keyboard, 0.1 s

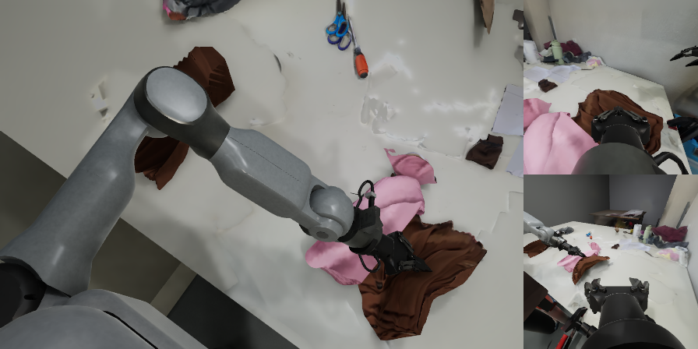R 513 719 -167, 7 60 80, 100 0 -9, 89. L 357 851 130, 84 47 -28, -20 -22 -96, 0. Camera 985, 0 92 38, 100 0 0

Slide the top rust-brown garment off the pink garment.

L> d4 f3 s5 e1
